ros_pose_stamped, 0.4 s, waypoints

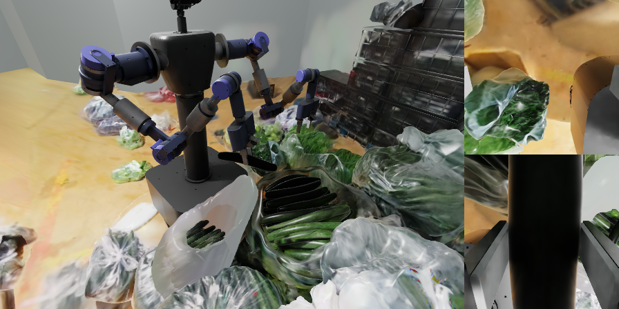R 514 -107 893, 17 12 -98, 40 -92 -4, 40. L 417 463 788, 0 -1 -100, -4 -100 1, 90. Camera 1011 -644 1411, -61 55 -56, 67 74 0
right_pose: {position: {x: 0.5140, y: -0.1067, z: 0.8928}, orientation: {x: -0.975, y: -0.199, z: -0.095, w: 0.041}}
right_gripper: {position: 0.0403}
left_pose: {position: {x: 0.4172, y: 0.4633, z: 0.7878}, orientation: {x: 1.000, y: -0.019, z: 0.001, w: 0.007}}
left_gripper: {position: 0.0896}

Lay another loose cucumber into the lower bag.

right_pose: {position: {x: 0.4333, y: -0.2812, z: 0.8236}, orientation: {x: -0.998, y: 0.019, z: -0.017, w: 0.051}}
right_gripper: {position: 0.0000}
left_pose: {position: {x: 0.4172, y: 0.4633, z: 0.7878}, orientation: {x: 1.000, y: -0.020, z: 0.001, w: 0.007}}
